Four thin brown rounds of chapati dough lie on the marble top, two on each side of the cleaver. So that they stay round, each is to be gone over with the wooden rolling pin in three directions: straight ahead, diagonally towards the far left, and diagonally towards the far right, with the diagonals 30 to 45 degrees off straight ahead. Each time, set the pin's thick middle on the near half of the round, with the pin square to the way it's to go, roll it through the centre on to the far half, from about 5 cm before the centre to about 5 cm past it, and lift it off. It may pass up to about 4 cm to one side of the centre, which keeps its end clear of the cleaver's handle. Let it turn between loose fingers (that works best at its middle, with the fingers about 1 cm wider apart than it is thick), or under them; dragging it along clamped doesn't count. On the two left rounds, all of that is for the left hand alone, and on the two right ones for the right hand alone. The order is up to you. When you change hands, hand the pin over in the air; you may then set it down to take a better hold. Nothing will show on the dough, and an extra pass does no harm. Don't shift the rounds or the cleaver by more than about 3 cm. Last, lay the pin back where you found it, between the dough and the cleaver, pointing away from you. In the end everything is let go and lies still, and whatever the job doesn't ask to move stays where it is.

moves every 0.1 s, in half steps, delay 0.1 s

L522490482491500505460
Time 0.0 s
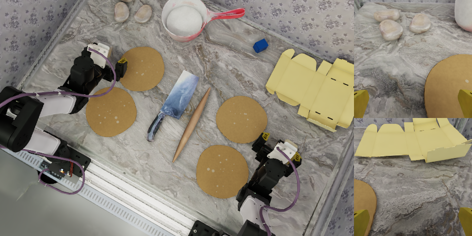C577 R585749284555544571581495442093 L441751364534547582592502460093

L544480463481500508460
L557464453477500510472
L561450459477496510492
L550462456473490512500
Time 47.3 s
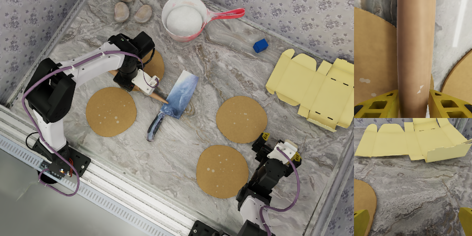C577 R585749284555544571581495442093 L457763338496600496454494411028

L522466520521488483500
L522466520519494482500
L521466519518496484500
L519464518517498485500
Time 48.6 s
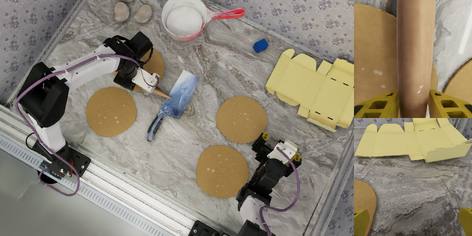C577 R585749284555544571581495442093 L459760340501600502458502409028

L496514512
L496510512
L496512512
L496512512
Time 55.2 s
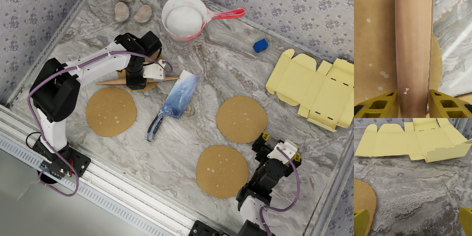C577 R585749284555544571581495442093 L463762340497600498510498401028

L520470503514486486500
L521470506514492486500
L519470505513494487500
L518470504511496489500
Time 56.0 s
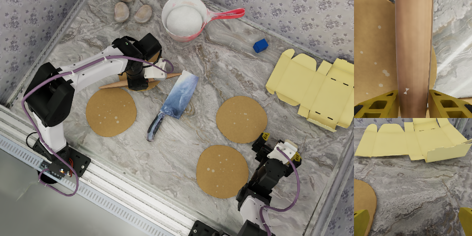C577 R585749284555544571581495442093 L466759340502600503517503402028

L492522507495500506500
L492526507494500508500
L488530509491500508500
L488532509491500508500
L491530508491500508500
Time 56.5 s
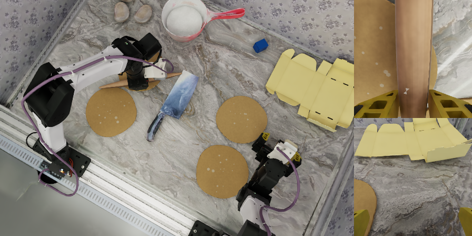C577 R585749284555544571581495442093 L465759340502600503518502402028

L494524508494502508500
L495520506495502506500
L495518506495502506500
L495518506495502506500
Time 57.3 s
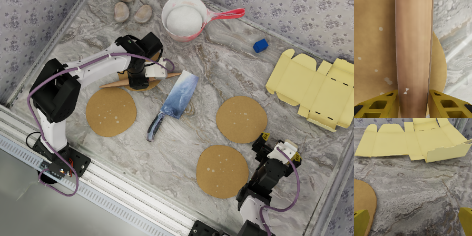C577 R585749284555544571581495442093 L465763342500600501517501402028

L495498496
hold
hold
hold
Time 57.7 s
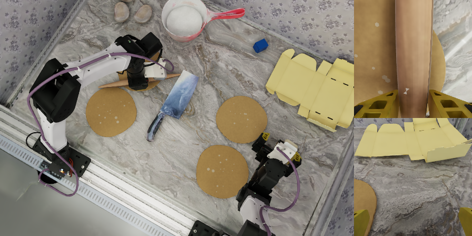C577 R585749284555544571581495442093 L464763341499600500517500401028

hold
hold
L498502503500502500514
L494504508500506500512
L491504528500506500508
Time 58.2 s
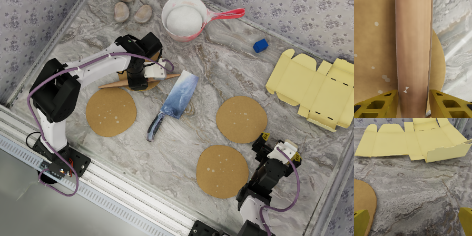C577 R585749284555544571581495442093 L464762341499600500516500401039

L489504547
L487506569
L485510577
L486512553
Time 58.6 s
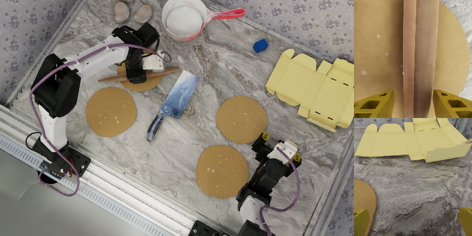C577 R585749284555544571581495442093 L463762352500600501516501401039

L487512546
L487510536495504503500
L490510538496504502500
L488512529
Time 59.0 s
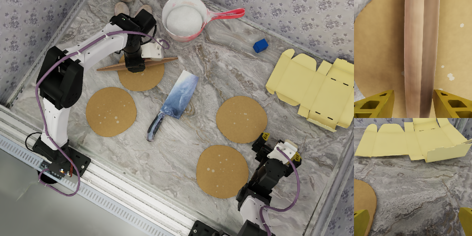C577 R585749284555544571581495442093 L462761361500600502515502401039

L490514523
L492514517
L495512516496500502500
L493512515
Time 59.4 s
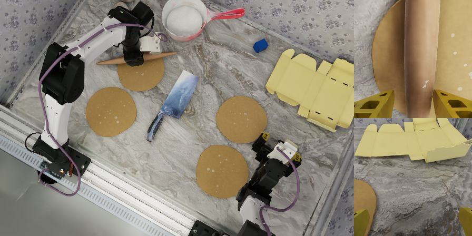C577 R585749284555544571581495442093 L460761365500600502515502401039

L494512513
L494514513
L496514512
L495516509
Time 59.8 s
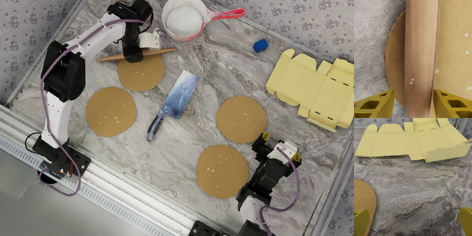C577 R585749284555544571581495442093 L460761368500600502516502401039

L496516505
L496516499
L497514498
L497514498
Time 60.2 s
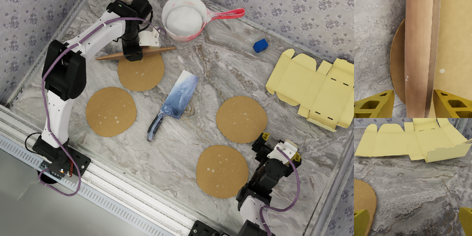C577 R585749284555544571581495442093 L460761369500600501516501401039

L498514499
L498510499
L500504500
hold
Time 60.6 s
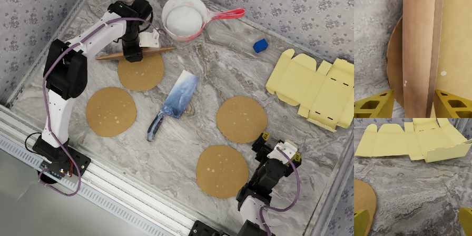C577 R585749284555544571581495442093 L459763369499600500516500401039

hold
hold
R483476499499494512460 L500498500500500500482
R464454497497488523460 L500498500500500500482
R452442500495484532478 L508470493497496498490
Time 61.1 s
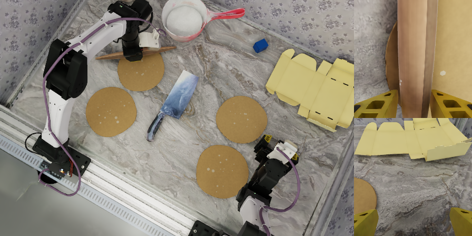C577 R584747283553546571582496442054 L459763368499600499516499401027

R445448505496480538500 L514442488494494495494
R444486500488480541500 L515430484492492494494
R431508494482476549500 L524432463480484487494
R422500495482474552500 L531438441466478481504
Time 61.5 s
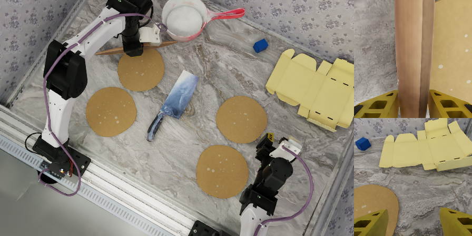C577 R579737285542549576585507448053 L461756370501600500517500401028

R415482502485472554500 L542440424459472475500
R408472504490470555500 L550446417454470471500
R404480503488470557500 L554456408449468470500
R398486501487468559500 L561456406449468470500
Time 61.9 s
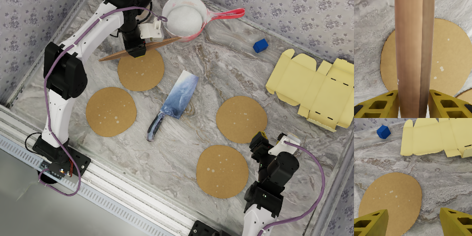C577 R570733287522560577588523458053 L466748363512598487526484405028

R394486503487468559500 L567456408451468469500
R392484504489468560500 L573452407452468467500
R392490504486468560500 L575452404453468466500
R392496504485468562500 L573450400453468466500
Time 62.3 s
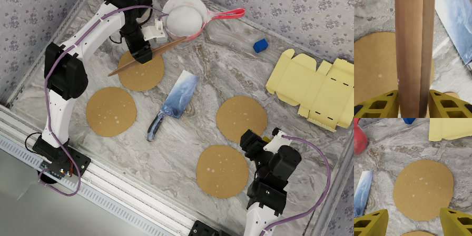C577 R558729289497564577585542468053 L473746354526592470536462415028

R394496506486468560500 L577440405458468462500
R393492507486470560500 L583428417465466457500
R394490508489470560500 L588424424467466454500
R396488510489470560500 L589428425466466453500
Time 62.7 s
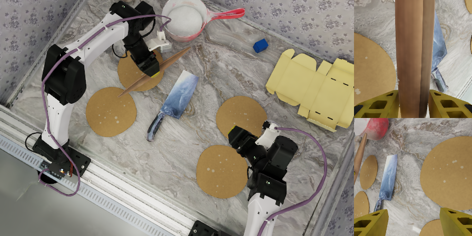C577 R544729292468563571574563478053 L481744339542579455544439434028

R399488509489470560500 L590432428465466454500
R400488511489470560500 L591434429465466454500
R400486513489468560500 L592432432466468453500
R402484517493468558500 L592428435466468450500
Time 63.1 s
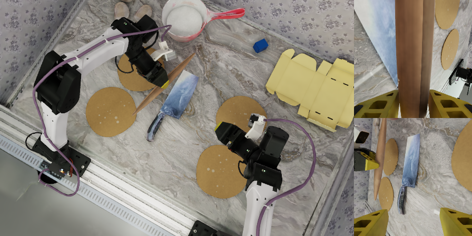C577 R531731294444556561559579481053 L490744327558565451547424455028

R429478516498476544500 L575428457477478454500
R436476516502480540500 L570426463479480456500
R444476517503480538500 L568424469483482456500
R442484518500480538500 L559428460482484458500
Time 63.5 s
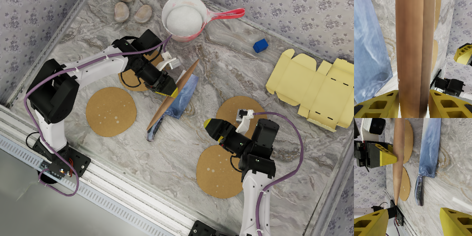C577 R523731296431548555546587483053 L497743321569554452545416471028

R456488511499482530500 L550426468488492463500
R461486508502484527500 L547422473491494463500
R464486507501486524500 L540422478494494462500
R464490507500486526500 L535428472494496465500
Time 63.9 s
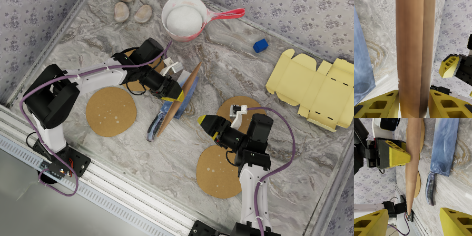C577 R518731298424539551537592485053 L502743318577545455542411482028

R466496504497486523500 L532430469496500466500
R469498501498486522500 L532426472499500466500
R468500498497486520500 L527428473500500467500
R470500497497486520500 L525428471499502469500
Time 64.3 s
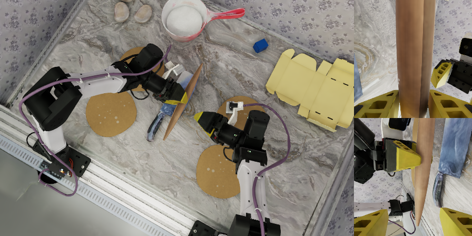C577 R515731301420534549531594486053 L506743316581539457539408490028

R471502495495486519500 L524428473501502470500
R478502493496488515500 L517430478505504471500
R480502490497490513500 L512434481507506475500
R484502488497492510500 L508438483509506476500
